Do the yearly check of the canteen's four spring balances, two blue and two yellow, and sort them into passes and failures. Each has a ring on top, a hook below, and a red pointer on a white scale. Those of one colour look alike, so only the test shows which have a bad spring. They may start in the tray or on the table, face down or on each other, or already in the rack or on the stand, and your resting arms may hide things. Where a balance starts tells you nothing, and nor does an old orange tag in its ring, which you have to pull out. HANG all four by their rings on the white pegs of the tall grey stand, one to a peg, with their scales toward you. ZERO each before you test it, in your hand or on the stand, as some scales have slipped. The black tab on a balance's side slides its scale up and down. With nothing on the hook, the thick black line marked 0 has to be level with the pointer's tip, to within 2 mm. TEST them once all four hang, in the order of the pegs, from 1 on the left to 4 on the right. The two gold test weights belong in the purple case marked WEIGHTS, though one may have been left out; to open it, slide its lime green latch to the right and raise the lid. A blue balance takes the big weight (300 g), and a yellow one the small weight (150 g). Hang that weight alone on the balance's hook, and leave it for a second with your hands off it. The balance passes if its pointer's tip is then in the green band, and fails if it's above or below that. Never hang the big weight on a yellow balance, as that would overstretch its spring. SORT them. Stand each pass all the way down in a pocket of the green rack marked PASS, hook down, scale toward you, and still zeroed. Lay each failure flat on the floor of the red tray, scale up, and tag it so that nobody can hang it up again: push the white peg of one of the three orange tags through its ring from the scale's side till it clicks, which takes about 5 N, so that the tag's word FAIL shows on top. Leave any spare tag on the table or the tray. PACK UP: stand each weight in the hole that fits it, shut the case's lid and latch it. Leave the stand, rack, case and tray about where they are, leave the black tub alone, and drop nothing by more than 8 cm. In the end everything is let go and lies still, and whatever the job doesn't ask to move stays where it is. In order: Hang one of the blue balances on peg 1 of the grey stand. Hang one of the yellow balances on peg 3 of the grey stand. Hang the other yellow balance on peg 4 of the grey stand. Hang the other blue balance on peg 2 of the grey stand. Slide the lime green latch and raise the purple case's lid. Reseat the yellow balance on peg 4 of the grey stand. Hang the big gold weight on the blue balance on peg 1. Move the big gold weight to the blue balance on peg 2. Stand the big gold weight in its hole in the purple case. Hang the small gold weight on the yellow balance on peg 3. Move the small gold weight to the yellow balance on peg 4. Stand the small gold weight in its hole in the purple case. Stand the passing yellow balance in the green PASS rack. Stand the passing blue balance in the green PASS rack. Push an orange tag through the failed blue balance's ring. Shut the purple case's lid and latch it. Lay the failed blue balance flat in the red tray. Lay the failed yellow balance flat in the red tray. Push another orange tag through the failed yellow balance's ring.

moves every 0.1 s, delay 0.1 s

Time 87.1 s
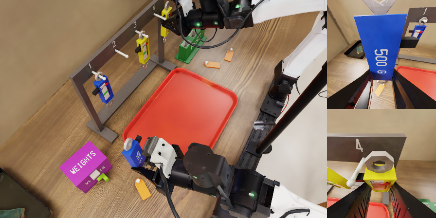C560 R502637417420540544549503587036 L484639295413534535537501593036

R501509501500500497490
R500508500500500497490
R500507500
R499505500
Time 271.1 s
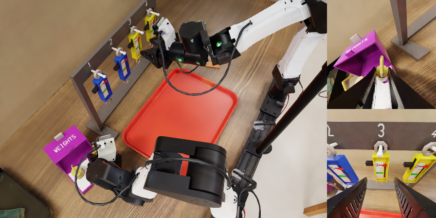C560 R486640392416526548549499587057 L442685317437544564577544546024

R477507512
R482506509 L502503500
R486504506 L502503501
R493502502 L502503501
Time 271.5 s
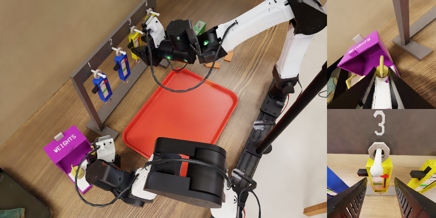C560 R478643396417527549550498586057 L441684316436543563576545547024

R497501500 L502504500
R499501499500499500468 L502504500
R500501499500500500468 L502505500
R500501499500500499485 L502505500
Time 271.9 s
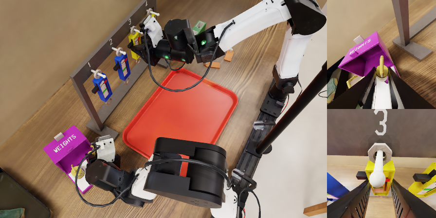C560 R477643396417527548550498587036 L441683316436542564576545546024

R500501500500500499490 L502504500
R500501500500500500490 L502503499
R500501500500500500490 L502502500
R508499491500499499490 L502502500
R516496483500498499490 L502502500
R525497480 L502502500
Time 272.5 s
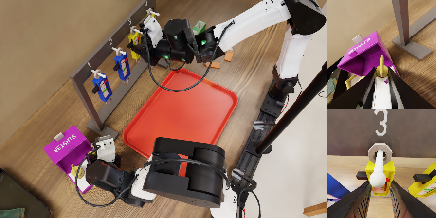C560 R477643396417527548550498587036 L441684316436543564576545546024

R533497478 L502502500
R538499478 L502502499
R540500478 L501502499
R543503489
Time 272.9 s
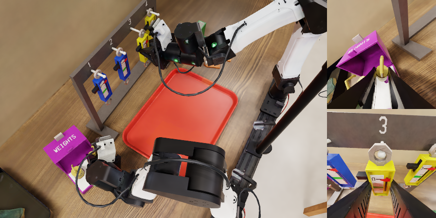C560 R485642391416527547548496587036 L442684316436543564576545546024

R545505506498501499490
R538503515498503500490
R533502524497504500490
R530505529497503500490
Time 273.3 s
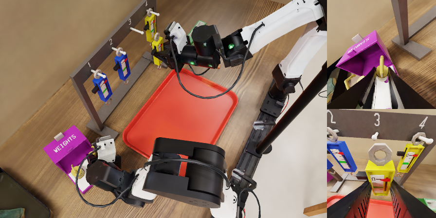C560 R496644391417529547548495588036 L442684316436543564577545546024

R532509534496502499490
R523506521497501500490
R522506518497499500490
R525508520497499499490
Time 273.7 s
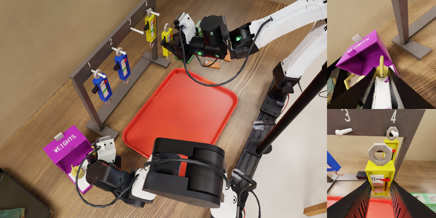C560 R504645402419531550551498586036 L442684316436543564577545546024

R531509529497500498490
R523506518
R521506513499498499490
R521508512499498498490
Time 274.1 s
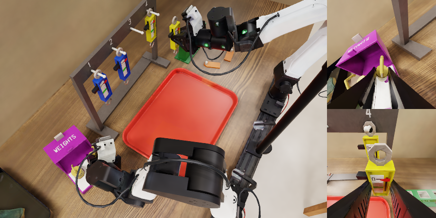C560 R511646411421533552554499584036 L442684316436543564577545546024

R523509514
R520507511
R517507507499498499490
R513506503
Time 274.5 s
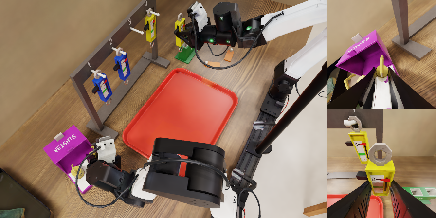C560 R516648417422534552555499584036 L442684316436543564577545546024

R512505501
R512506501
R513507502499499498490
R513506502
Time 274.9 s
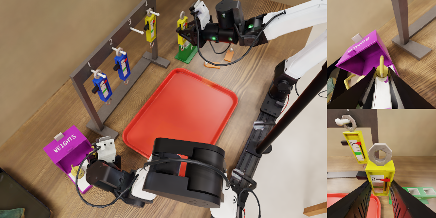C560 R518648419421535551554500584036 L442684316436543564577545546024

R513506501
R513504501
R511505499
R508505497
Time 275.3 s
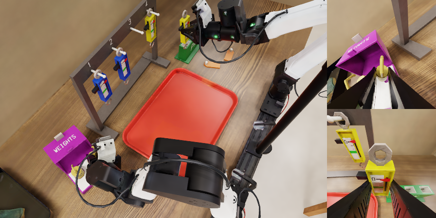C560 R520649421422536552555499583036 L442684316436543564577545546024

R507505496
R507505496
R507505496
R508505497
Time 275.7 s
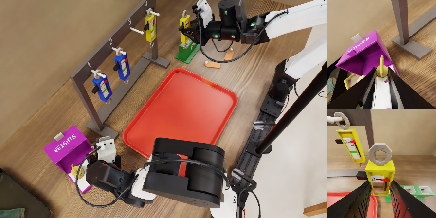C560 R520649421422536551554499584036 L442684316436543564577545546024

R506504497
R503502499
R501501499
hold
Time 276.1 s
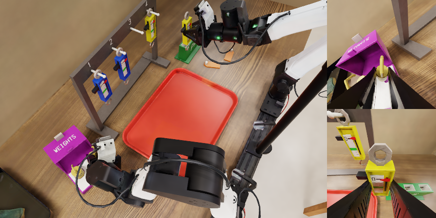C560 R522650421422536551554499584036 L442684316436543564577545546024

hold
R500500512 L501505501
R500500525 L501510500
R498501536 L501512500
R493499539 L501511501
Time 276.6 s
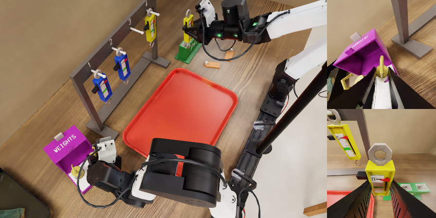C560 R524651426423538552556500583036 L442687316436543564577545546024

R489492530501496502490 L500506501
R487500517503495503490 L500502501
R487511507504495502490 L500501500
R491517503502496500490
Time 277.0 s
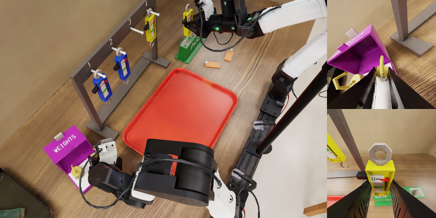C560 R523653435423536552556499583036 L442689316436543564577545546024

R497527499502498496490 L500501500503499497500
R499526498503499495490 L499501500506497494500
R499525498504499495490 L499501500508495492500
R499518498503499496490 L498501500507496493500
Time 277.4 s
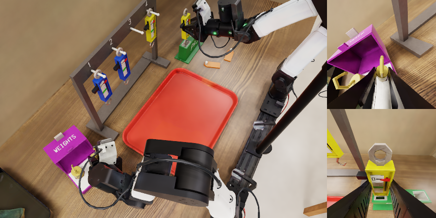C560 R522659436422535551554496584036 L442688316436543564577543548024

R500516498504500495490 L498502500509494491500
R500514497505500495490 L497502499511493489500
R500515497506500495490 L497502499512493487500
R500514498504500496490 L498502500510494490500
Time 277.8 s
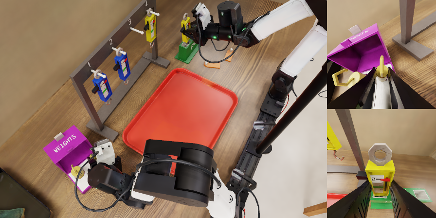C560 R523662435422535552552490585036 L442688316436543564577532556024

R499511500502501496490 L497504500512493487500
R499508501501501497490 L497506499515491484500
R499508501501502497490 L496508498515491484500
R499508501501502497490 L497511498514491484500
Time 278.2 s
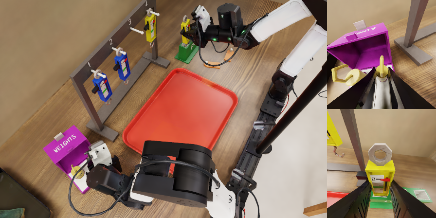C560 R523663434422535552551488585036 L441688315436542564576519562024

R500508501500502497490 L498510498510493488500
R500507502 L498507499506495492500
R501506502 L499504499504497495500
R500506502 L499504500502498496500
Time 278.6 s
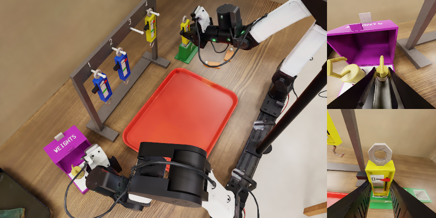C560 R523663434422534553551487585036 L440690315437543564573507568024

R501505501 L499504500502498497500
L499503500501499497500
L499503500
L499502500
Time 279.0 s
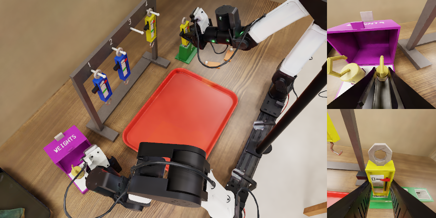C560 R522665434423536553552486585036 L440690315437543564573504569024

L499502500
L499502500
L499502500
hold
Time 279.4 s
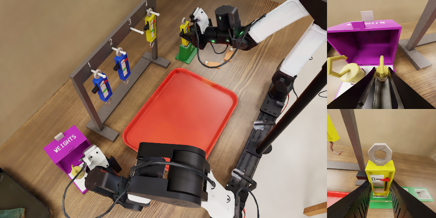C560 R522665434423537553552486585036 L440690315437543565573503569024

L500502500
hold
hold
R500498500 L500502499
R500498500
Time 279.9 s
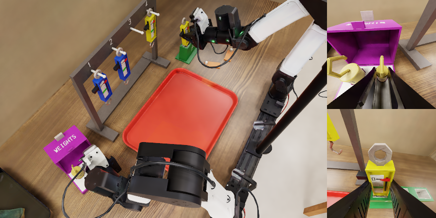C560 R522665434423537553552486585036 L440690315437543565573503569024

R500501500501499502490 L500502499500499500520
R501504500 L500502500500499500520
R502508499 L510490493500500501510
R502511500 L520482485
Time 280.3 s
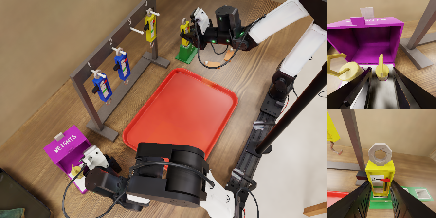C560 R523665434423536553552486584036 L440691315437544564572503569043

R502509500 L522481485
R502507500 L515467489498500499510
R502506500 L510455495496502498510
R501506500 L496442501494502500506
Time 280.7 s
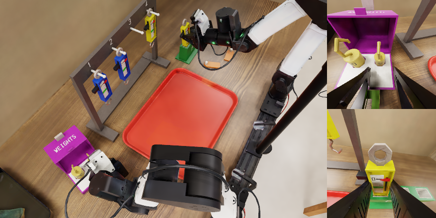C560 R523666434423535553552486584036 L449690310444556561571496570052

R501506500 L479436506493502503500
R503506501498498504490 L465440510491501503500
R504505501495498507490 L461446514491502501500
R503505501494499507490 L465455512493502503500
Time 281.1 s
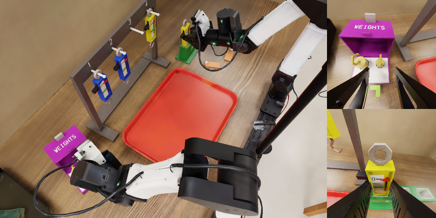C560 R523667434421533552551488585036 L445678311450566556572495570053

R503504501493500507490 L462466511492501500500
R502504501493500508490 L463478512489501495500
R502504501493500507490 L466480512491501497500
R501505500495500504490 L465478512490501498500
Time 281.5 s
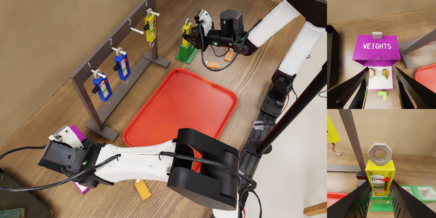C560 R524667435419528551552496585036 L433670315458577548572496569053

R501505499496500502490 L466479511488500495500
R500505499497500501490 L471482510491500499500
R500507499497500501490 L473484511492500501500
R501510499 L478485511492500498500
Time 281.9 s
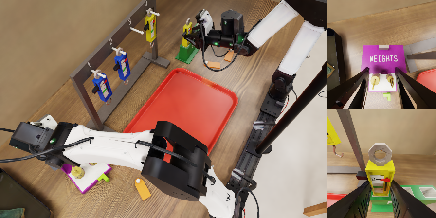C560 R524667435418527551552498585036 L426668317466586539572496570053

R501510499 L478486512493500499500
R501512499 L484489514496500502500
R501507499 L489492514499500504500
R502507498 L493493515500500504500
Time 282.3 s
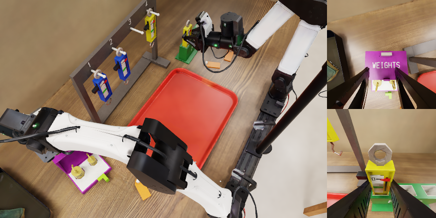C560 R524669435418528550552499585036 L421668320471590532572499570053

R502506498 L495493514501500503500
R502506498 L495493513501499503500
R502509498 L495492510502499503500
R502511498499500500490 L495491507502499503500
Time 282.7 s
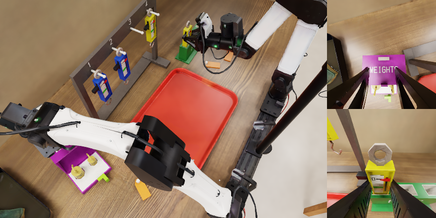C560 R524670435418527551552499585036 L421669323471591531572500569053

R502513498 L495490505502499503500
R502510498 L495489505502499503500
R502506499 L496489505502499503500
R502504499 L496490505502499503500
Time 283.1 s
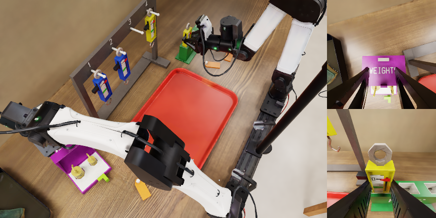C560 R525672435418527551552499585036 L420668324470590531572500569053

R502504499 L497492505
R501504499 L497492504
R502504498 L497493502
R501503498 L498495501
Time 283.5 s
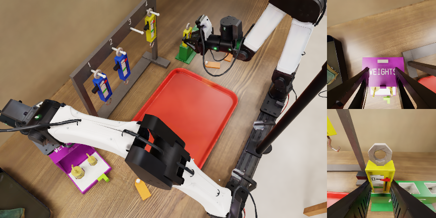C560 R525673435418527551552499585036 L420668325469590531572500570053

R501503499 L499496500
R501503499 L500496500
R501503499 L500496500
R501503499 L500497500
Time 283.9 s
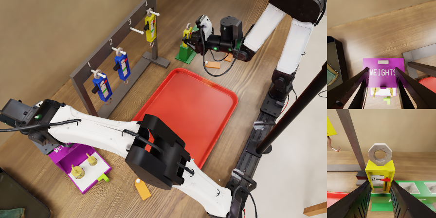C560 R525673434418527551552500585036 L420667325468589532571501570053

R501503499 L500497500
R501502499 L501497500
L501497500
L501497500
L501497500
L501497500
L501497500
R500500500500499500516 L498502505501502500500
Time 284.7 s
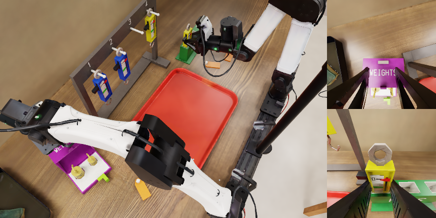C560 R525673434418527550552500585036 L420667325468589532571501570053

R500500500500499500516 L495508510502504501500
R509490493501499502511 L492514512502505501500
R517478488503499504500 L493522513501505499500
R512472475504499505505 L495526511501504497500
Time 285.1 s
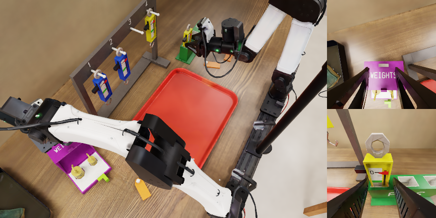C560 R528675433419531550553500585051 L418666327465588533572502569053

R500468468505499506500 L497530509500503496500
R493475468503499505500 L499529507500503496500
R488477472502502505500 L500525505500503496500
R482477474502503505500 L502524503499502495500
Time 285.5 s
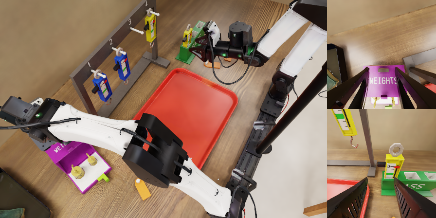C560 R530670422416528547549500587055 L416667328465587534573503568053

R477477472502504505500 L503525501498502494500
R474473475503505506500 L503525501498502494500
R469466478503506508500 L503525502499502495500
R467464479503506509500 L502523502499502495500
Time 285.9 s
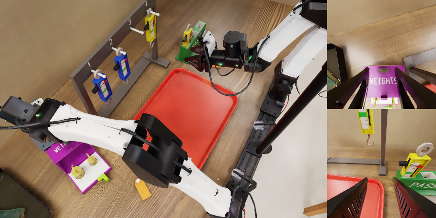C560 R523670409416530545547499588055 L416668328465587534573502568053

R477470488502506508500 L502523502499502495500
R477474487502506507500 L502523502499502495500
R474475482502505506500 L502523502499502495500
R467471474501503506500 L503520501499502496500
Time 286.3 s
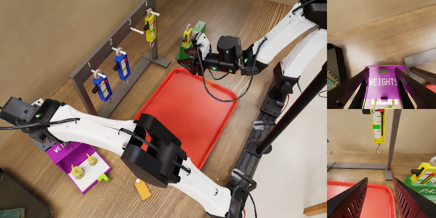C560 R515665401416527547549499587055 L416671329467588534573502568053

R476474483501504506500 L502511501500502497500
R476473482501504507500 L502503501
R474474478501504506500
R468472470501503506500
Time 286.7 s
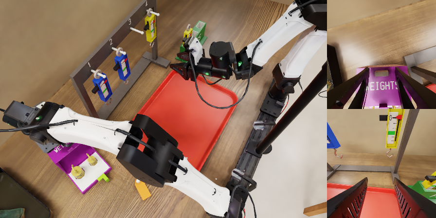C560 R508662393416526548549498587055 L417674329470589534575500567053

R476473480501503507500
R477474480500503507500
R475475476500503506500
R469472467500502506500
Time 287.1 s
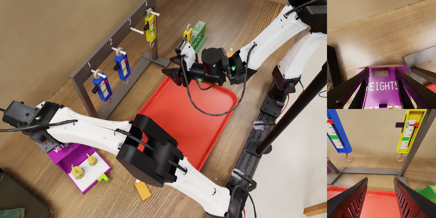C560 R502660387416525548549497587055 L417674329470589535575500566053

R477474476500503507500
R478474477500503507500 L499500499499499500495
R476475474500504506500 L499500499499499500495
R471473465500503506500 L499500499500499500494
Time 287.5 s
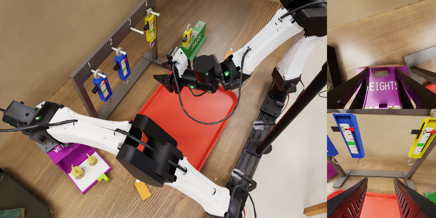C560 R495657378416524549549497587055 L417674329470589534575500566050

R478475475500502507500 L500500499500499500494
R479475476500503507500 L503494491502499503494
R477475472500503506500 L507488483505498506494
R472472465500502506500 L514480477508498507494
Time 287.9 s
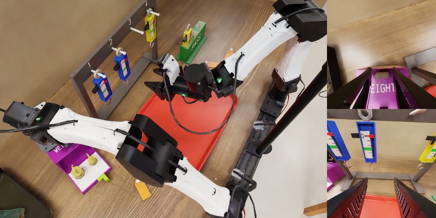C560 R488654370416522549550496587055 L417675329468588536575500566042

R480474473499502506500 L513477477506498505494
R480474474499502506500 L512476480507499507494
R478474471499503506500 L516476484509500510494
R473472463499502507500 L522476483510501510494
